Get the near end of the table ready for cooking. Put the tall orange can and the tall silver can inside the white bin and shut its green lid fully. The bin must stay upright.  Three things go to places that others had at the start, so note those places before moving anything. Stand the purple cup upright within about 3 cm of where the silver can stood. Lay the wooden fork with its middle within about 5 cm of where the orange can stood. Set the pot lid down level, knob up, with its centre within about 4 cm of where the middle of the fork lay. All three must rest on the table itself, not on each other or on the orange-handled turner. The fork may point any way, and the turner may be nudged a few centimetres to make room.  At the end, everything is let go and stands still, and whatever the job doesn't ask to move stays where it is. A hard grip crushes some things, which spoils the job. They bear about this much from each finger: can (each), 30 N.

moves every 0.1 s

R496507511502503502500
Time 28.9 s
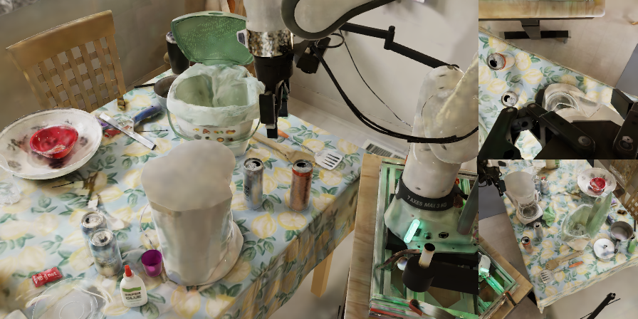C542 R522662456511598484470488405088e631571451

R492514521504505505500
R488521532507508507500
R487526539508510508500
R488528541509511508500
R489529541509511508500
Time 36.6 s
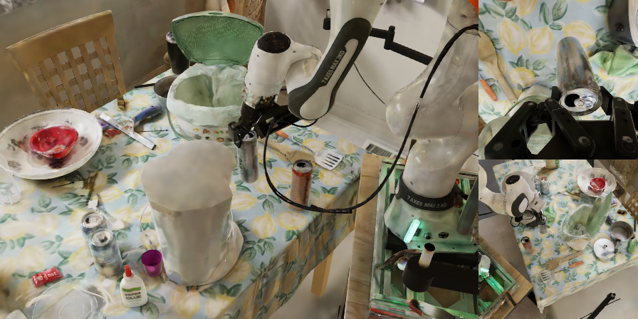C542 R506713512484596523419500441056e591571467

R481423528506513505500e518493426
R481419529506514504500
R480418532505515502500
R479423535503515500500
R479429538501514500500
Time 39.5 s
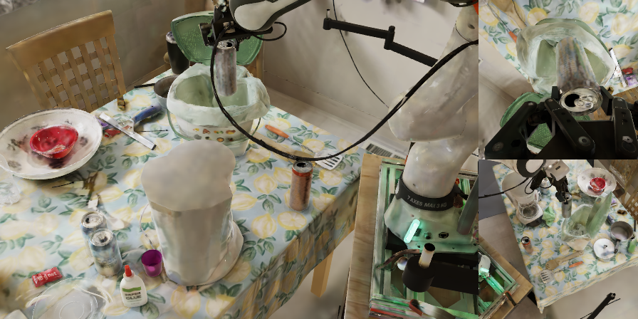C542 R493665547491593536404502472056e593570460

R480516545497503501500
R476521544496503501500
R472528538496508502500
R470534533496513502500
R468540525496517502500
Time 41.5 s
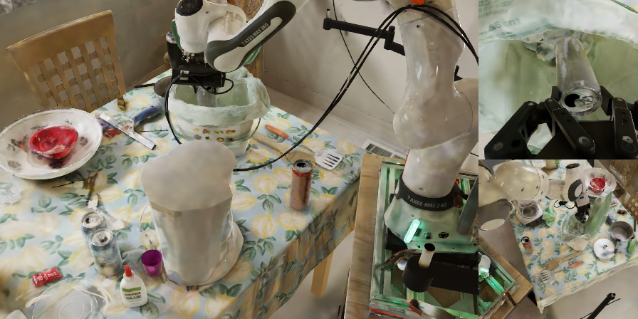C542 R477715571506594534401502514056e571599507

R490522497
R490520497
R490518496
R490517496
R490517496
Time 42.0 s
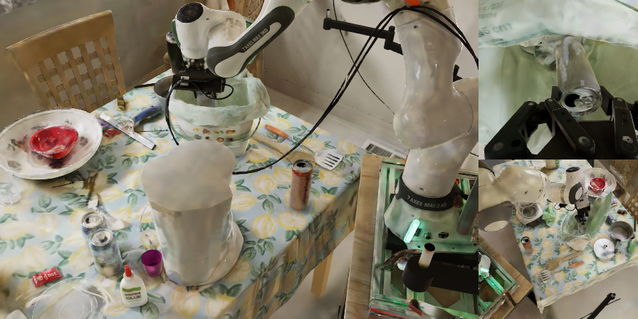C542 R477719571506594534401502514056e570601508

R490517496
R491518496
R491515496
R491513496
R491510496
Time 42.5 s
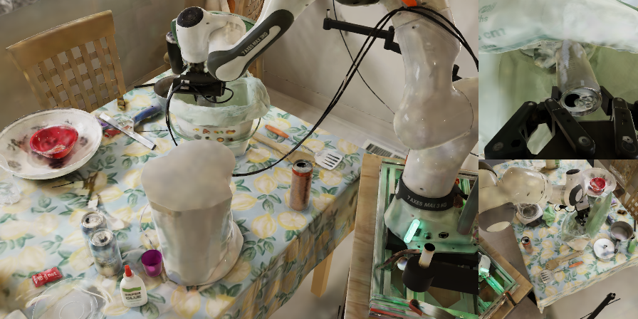C542 R477722572506594534401502514056e569602509

R491508496
R491508495
R491508495
R493507495
R496505497
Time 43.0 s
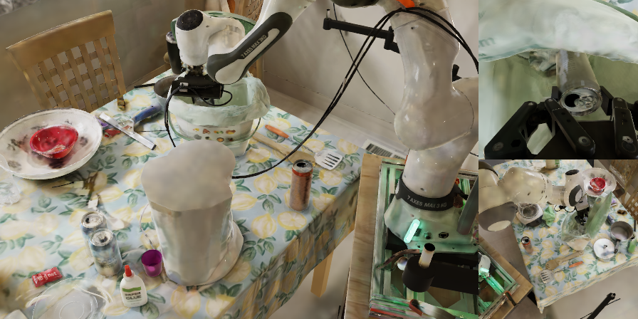C542 R475724571504594534401500512056e568603509

R498502499
hold
hold
hold
hold
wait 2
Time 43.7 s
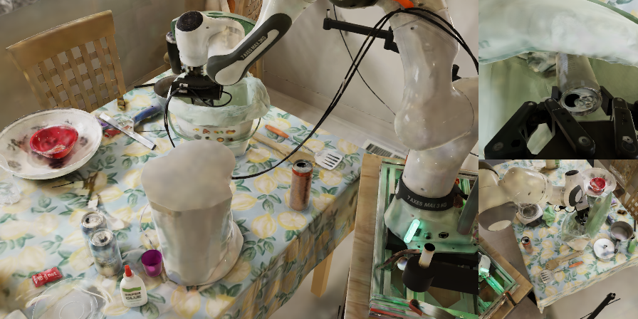C542 R475724571504594534401500512056e567603509

R501500499500500500512
R501500499500500500512
R501500499500500500510
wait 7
R501484499
R501468499
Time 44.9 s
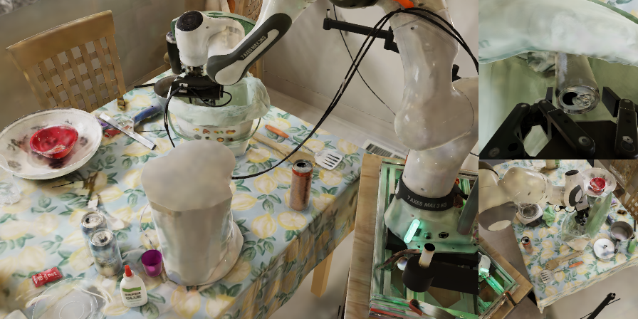C542 R474723571503594535401499512068e568602508

R500445497
R501427494
R503418489499500497500
R504416484498499496500
R500434474498501495500
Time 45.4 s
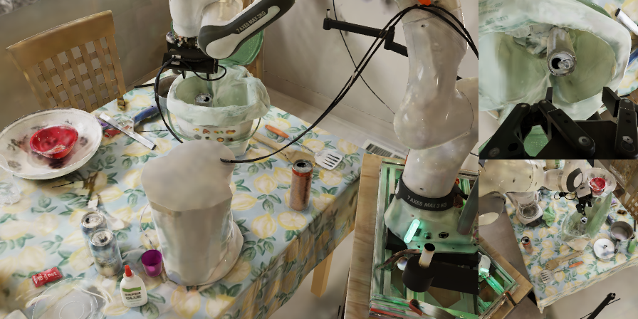C542 R471701570501593536401496513068e571594503

R495452467498503495500e499481474
R490478461498506495500e489493479
R486495458498509495500
R484506458499511495500
R482511460499511496500
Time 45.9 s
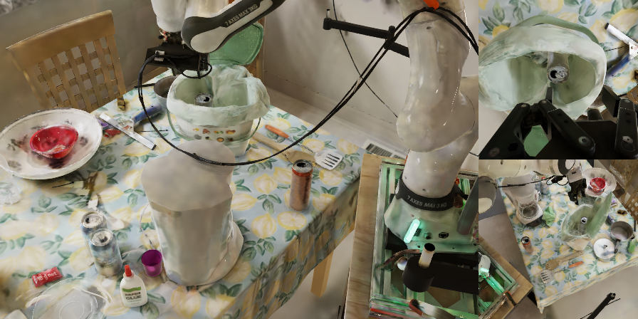C542 R466691554507593536402499521068e569590494

R480514462499511496500
R479516464499511496500
R478516466499512496510
R477516466499512496510
R476515466500512496508
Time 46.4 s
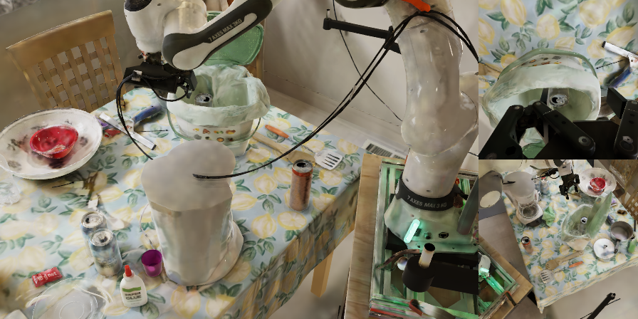C542 R458696538513593534406501533078e560595491

R476515466500511496500
R476515465500511496500
R476515465500511496500
R476515465500512496500
R475516465500512496500
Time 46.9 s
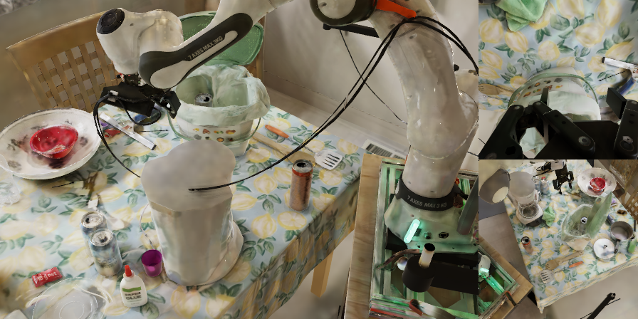C542 R450701525518592533410502544078e552601488

R476516464499512496500
R477517463499512496500e466537479
R479517461499512496500e468537477
R481516460499512496500
R484516457498512496500
